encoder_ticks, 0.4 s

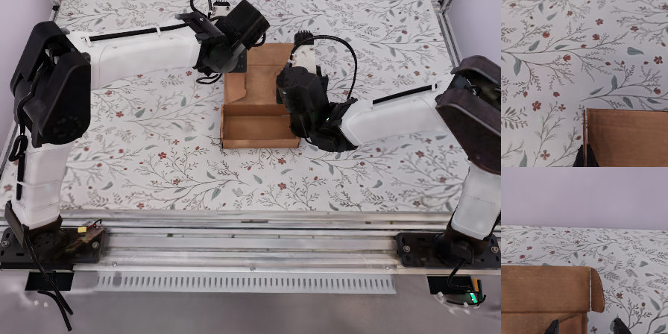R joints 56 111 55 31 54 17, 370 -98 143, 97 -1 -24, 0 -100 6, 39. L joints -48 124 101 -38 -34 -42, 413 72 125, 69 7 -72, 5 -100 -5, 0. Camera -179 13 750, 45 -1 -90, 1 -100 2
2680,3306,2677,2396,2658,2242,39,1497,3464,3195,1614,1657,1568,0

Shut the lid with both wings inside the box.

2660,3330,2674,2450,2645,2223,40,1497,3464,3195,1614,1657,1568,0
